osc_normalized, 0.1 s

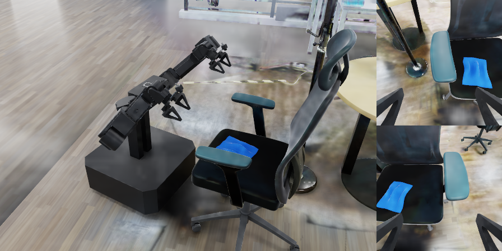R 551 -319 365, 80 13 -58, 15 -99 -1, 99. L 506 223 362, 80 5 -59, 7 -100 1, 99. Base. Camera 1251 -1453 1208, -42 71 -56, 86 51 0

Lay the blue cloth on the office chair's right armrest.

[0.000, 0.000, 0.000, 0.000, 0.000, 0.000, -0.99, 0.000, 0.000, 0.000, 0.000, 0.000, 0.000, -0.98, 0.026, 0.017, -0.004]
